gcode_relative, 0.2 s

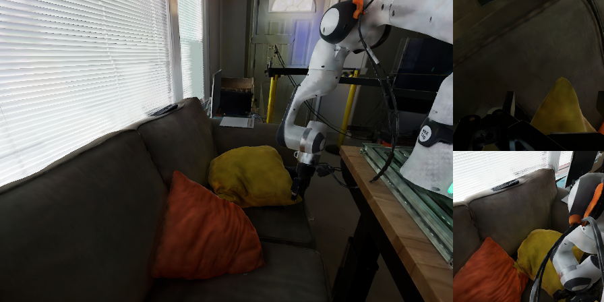R 246 -328 105, 12 22 -97, 47 85 25, 88. Camera 385 549 696, 20 -89 -40, -97 -22 2

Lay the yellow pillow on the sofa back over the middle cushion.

G91 G1 X0.1 Y0.4 Z0.3 A0.1 B0.1 C-0.2 S87.8
